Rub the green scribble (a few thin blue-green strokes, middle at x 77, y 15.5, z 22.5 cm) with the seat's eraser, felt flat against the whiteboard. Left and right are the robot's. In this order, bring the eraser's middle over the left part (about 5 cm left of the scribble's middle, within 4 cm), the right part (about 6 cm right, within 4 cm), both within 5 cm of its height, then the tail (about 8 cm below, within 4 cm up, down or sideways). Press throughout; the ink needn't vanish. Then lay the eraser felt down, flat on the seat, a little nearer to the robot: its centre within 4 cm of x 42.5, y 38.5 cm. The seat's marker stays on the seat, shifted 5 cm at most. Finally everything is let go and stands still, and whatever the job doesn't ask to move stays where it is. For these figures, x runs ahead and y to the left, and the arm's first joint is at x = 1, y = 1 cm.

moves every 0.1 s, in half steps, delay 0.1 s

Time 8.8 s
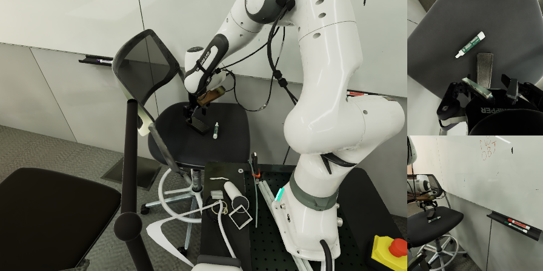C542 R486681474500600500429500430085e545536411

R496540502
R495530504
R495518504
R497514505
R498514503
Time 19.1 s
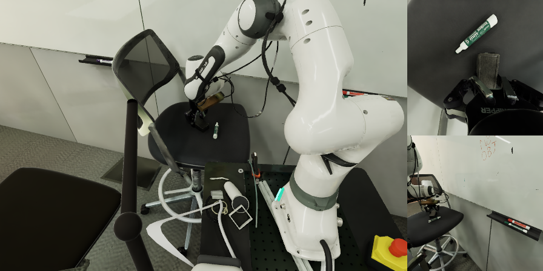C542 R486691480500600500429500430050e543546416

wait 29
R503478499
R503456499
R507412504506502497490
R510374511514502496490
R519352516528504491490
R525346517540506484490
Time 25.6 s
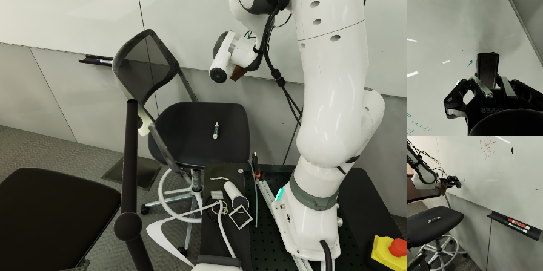C542 R533606531529502596438576517050e537519391

R488492548
R488492551
R490494552
R489494547
R485496540
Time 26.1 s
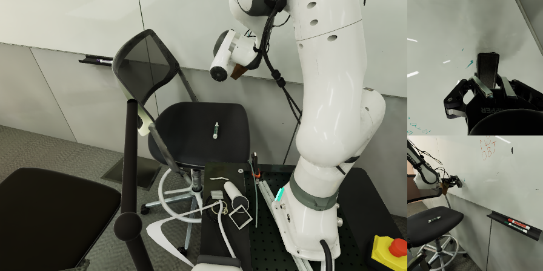C542 R534606535529501596438576518050e537520392

R484496535
R482496531
R483494529
R483494529
R485494529
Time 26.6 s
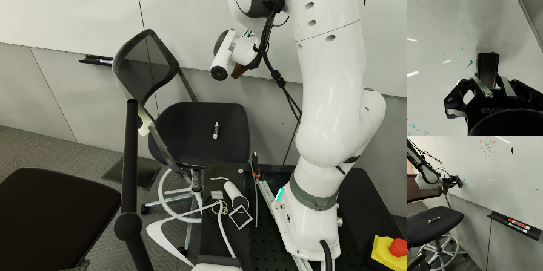C542 R534606536529501596438576518050e537521393

R488496521
R493498512
R495500504
hold
R500498496
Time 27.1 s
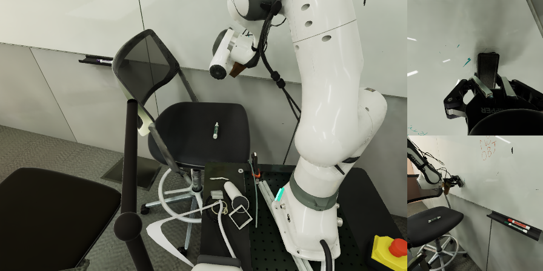C542 R532606540528500596438576518050e536523395

R500496496
R502496497
R502496497
R502496497
R502496497
R502496497
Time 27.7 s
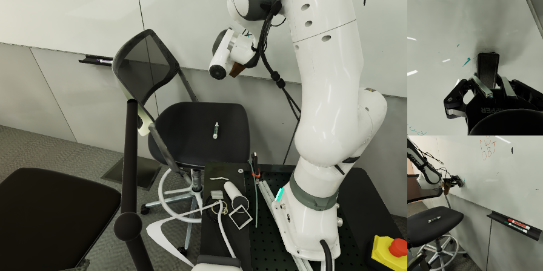C542 R532606540528500596438577518050e536523395

R502496497
R502496497
R502496497
R502496497
R500498496
R500500496
R501502494
R501502494
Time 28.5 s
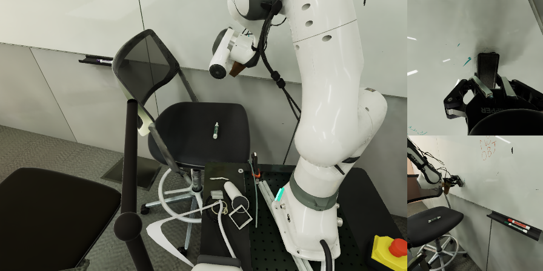C542 R532605540528500596438577518050e537523395

R502502497
hold
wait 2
R503500511
R506500525
R512498535
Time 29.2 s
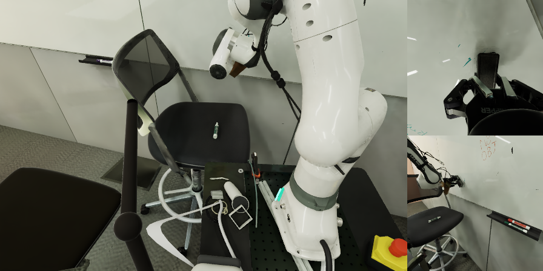C542 R533605539528500596438577518050e537523395

R513496545
R519496542
R525498536
R539502525
R551502516
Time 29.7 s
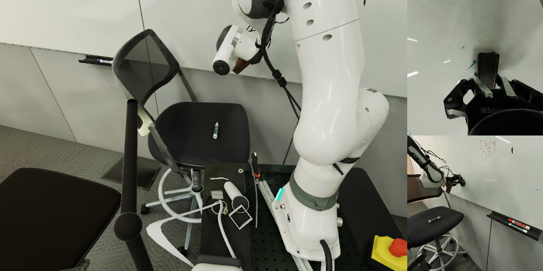C542 R537603543529500596438577518050e539523396

R571500510
R594498502
R610496498
R621494495502502504490
R626492495504504505490
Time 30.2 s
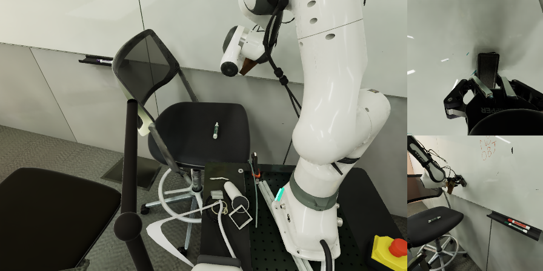C542 R543604541526501597439578515050e542521396

R627490494504504505490
R624486494506506506490
R624484494507506504490
R618486498507506504490
R609486500507506504490
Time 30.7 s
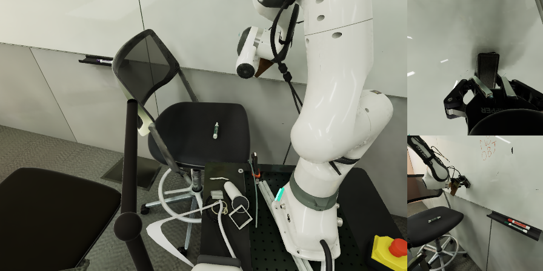C542 R557605537525503597439578514050e547517394

R590494505509506505490
R573502511509506505490
R543516518510506503490
R519530527510504503490
R495544536510504503490
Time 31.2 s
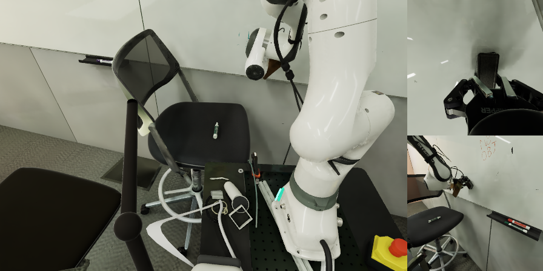C542 R565606535526503596439578514050e549517394

R476562541507504504490
R460572548507504504490
R447576555507502504490
R448572557508502502490
R453564556508502502490e450578554
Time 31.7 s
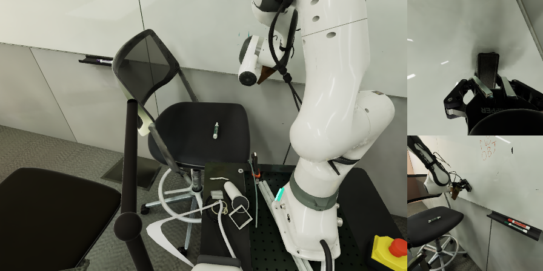C542 R558616537527503596438577515050e546522398

R461554554507502500490
R467544552507500500490
R469536552507500500490
R473530549507500500490
R474526547507500500490
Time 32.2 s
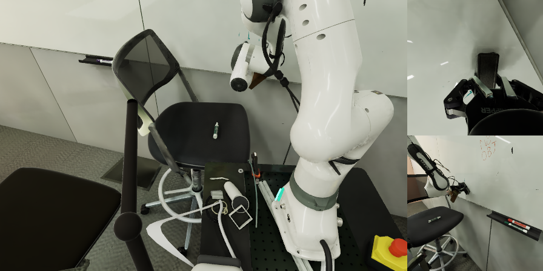C542 R553622538528503596438577515050e542527402

R475524546507500500490
R478522545508500498490
R478522545508500498490
R477522542508500498490
R480520542506500497490
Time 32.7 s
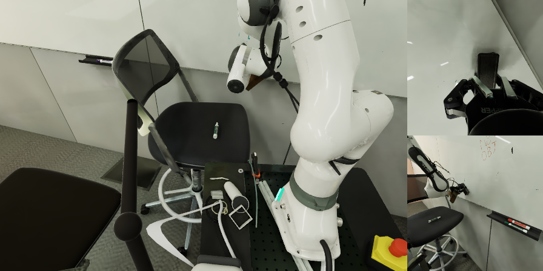C542 R551624539528504596437576515050e540529403

R483516541506500497490
R488512540506500497490
R489510538506500497490
R490510536506500497490
R500500500500500500490
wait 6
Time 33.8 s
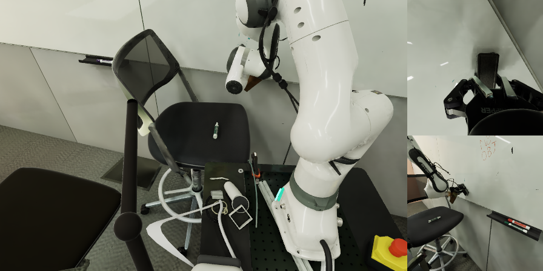C542 R549625539528504596437576515050e539530404

hold
hold
hold
hold
hold
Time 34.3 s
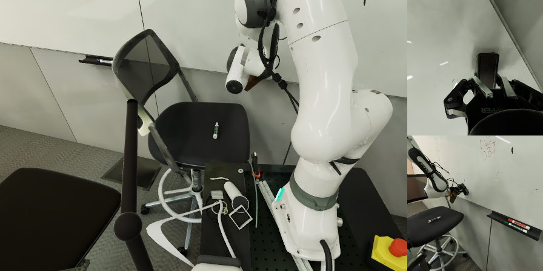C542 R549625539528504596438577515050e539530403

R493504480
R486504461
R472506437495502501490
R461500417490504501490
R458494410487506499490
R453492407477508496490
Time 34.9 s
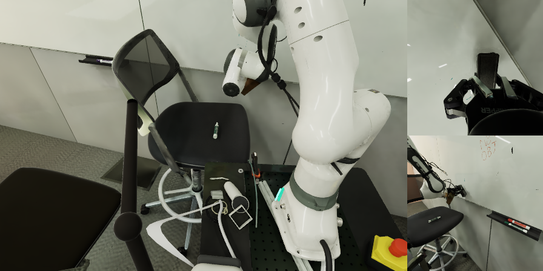C542 R545628531529509595436575513050e537527399

R453494407468510495490
R460496423467508497490
R457496423464508497490
R455500422462508498490
R462502431466506498490
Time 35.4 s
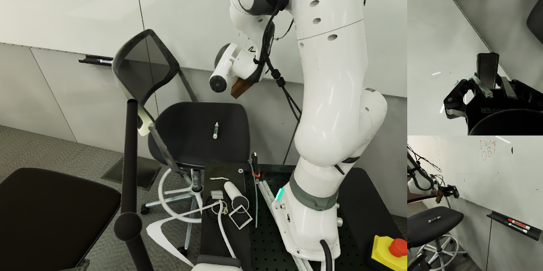C542 R537630518534525590435576503050e538520392

R454506429464504502490
R450510427461502503490
R458510433464502502490
R454510433465500505490
R451512429464500506490
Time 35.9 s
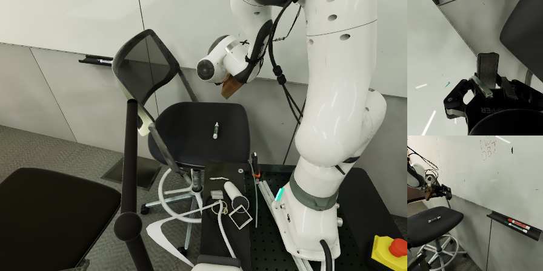C542 R527633505536547581431572489050e541515386

R456512437466500506490
R454514436465500507490
R452520432464498509490
R460518442467498508490
R458522441466498510490
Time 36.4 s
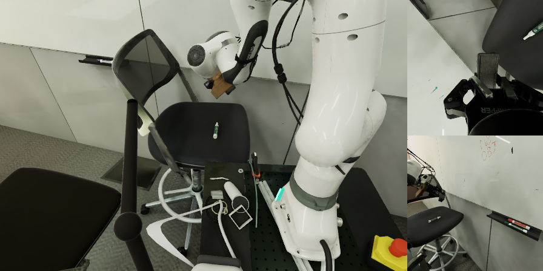C542 R516637494533566568425562476050e542512383

R458526438464498514490
R466526447468496511490
R463530445467496513490
R460536442466496515490
R466532447469496514490
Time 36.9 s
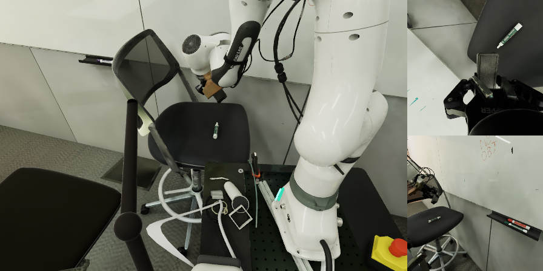C542 R506643483525581553419548465050e543511383

R464538446468496516490
R463546445465496516490
R467544453469496514490
R465556454466496515490
R459566452463496515490
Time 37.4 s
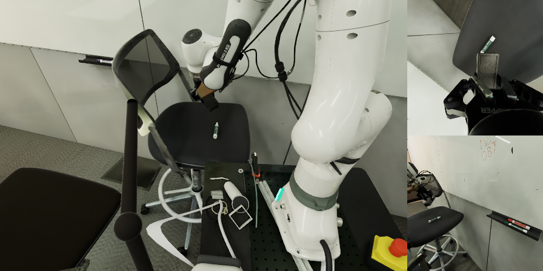C542 R498648473515592536414530458050e544512384

R463566460467496513490
R461574463464496514490
R459580467462496513490
R461574475465496512490
R464584479469496509490
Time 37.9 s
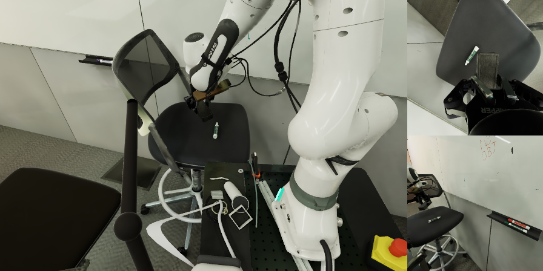C542 R491659464505598517412512454050e544516390

R467592478473496507490
R466602475474498505490
R472582481479498504490
R475582487485496502490
R480578495490496501490
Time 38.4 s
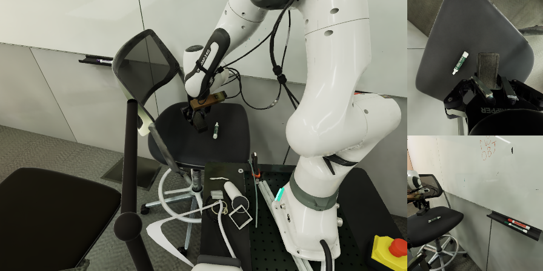C542 R486674459501600503411502454050e543525400

R483576497493496500490
R484568500495496501490
R487562502
R491554504
R492548505
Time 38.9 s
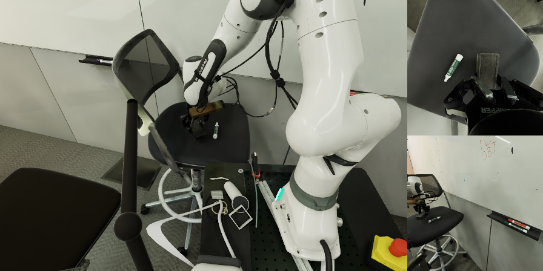C542 R484684458500600500411499454050e541531405

R496542507
R496536507
R496534507
R497534505
R497534505
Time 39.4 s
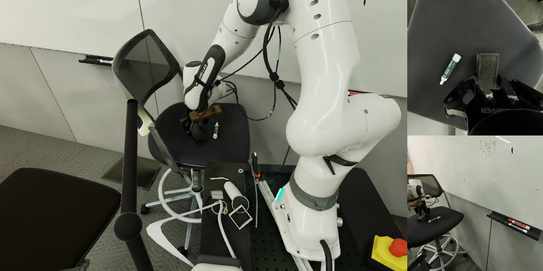C542 R484688458499600499412499453050e540535407

R497532505
R499526506
R499520506
R500518504
R500516504
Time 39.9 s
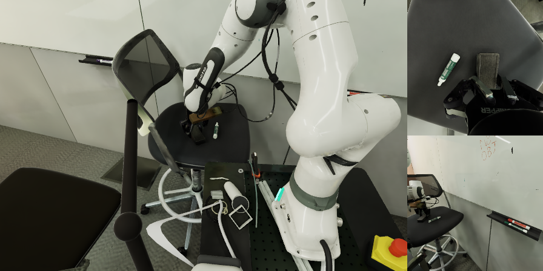C542 R484690458499600499412499453050e539537408

R500516504
R501516503
R501514503
R501512503
R502508501
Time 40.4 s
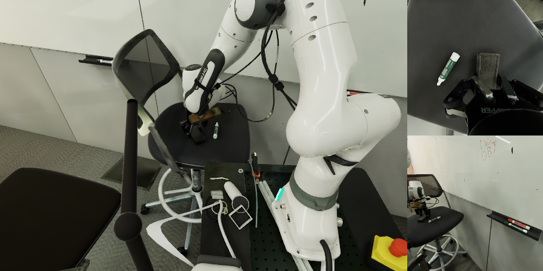C542 R484691459500600500412500452050e539537409

R503506499
R503506499
R503506499499500497522
R503506499498500499522
R503506499498500499522
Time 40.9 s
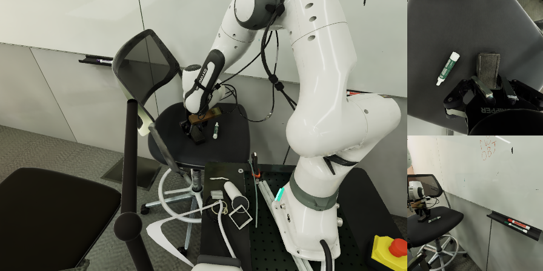C542 R484691459500600500412500452054e539538409

R501502498498500499515
R501494498500500500505
R501488498
R501488498
R502488497
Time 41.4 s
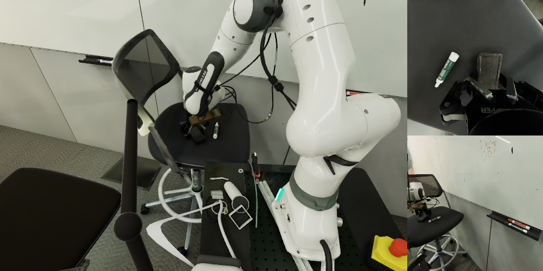C542 R484693459500600500412500452071e538539410

R502488497
R502488497
R503490495
R502492492
R503476490498500499513
R503458490498500499513
R504420493498500499510
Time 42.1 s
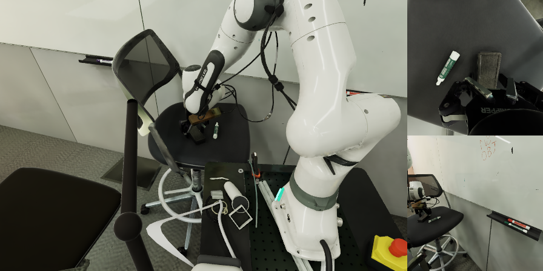C542 R483691459500600501412500452079e539537409

R505390496
R508368495
R511358493
R513376489
R513400487e527436446
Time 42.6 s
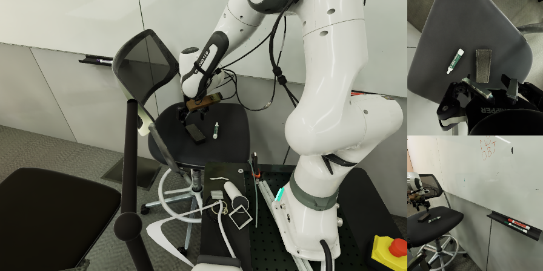C542 R483669460501600502412502453084e544526402

R510440487e515460463
R505472487495498501500
R502494489495498501500
R499502490494498503500
R497504494495498504500
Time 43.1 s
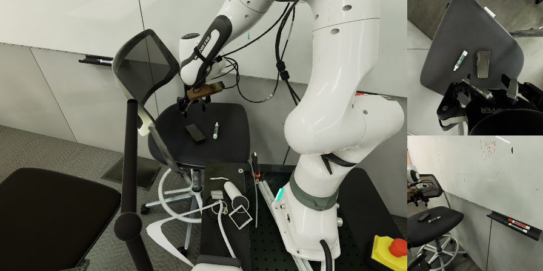C542 R484661459502600502412503453084e547519396

R496502495495498504500
R496500500
R496500500
hold
hold
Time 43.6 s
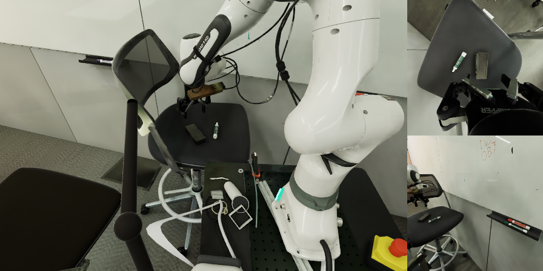C542 R484662458501600500412500453084e547519396

hold
R498500503
R498500503
R498500503
hold
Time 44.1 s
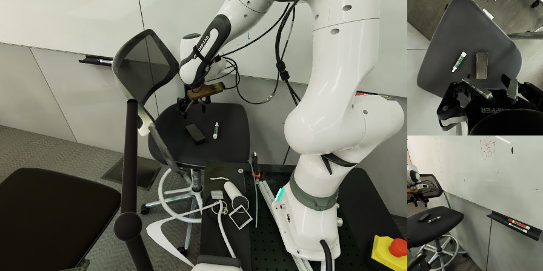C542 R484662458500600500412500452084e547519396

R498500503
hold
hold
hold
hold
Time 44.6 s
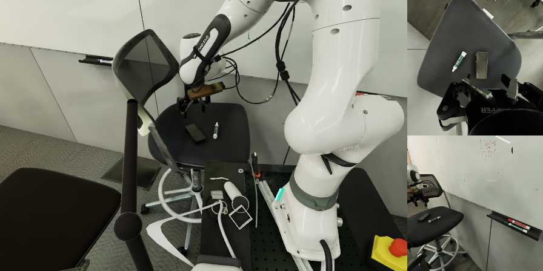C542 R484661458500600500412500452084e547519396

hold
hold
hold
hold
hold
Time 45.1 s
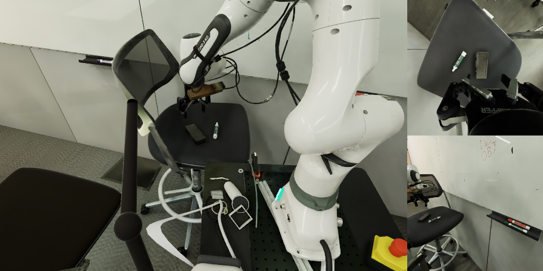C542 R484661459500600500412500453084e547519396

done
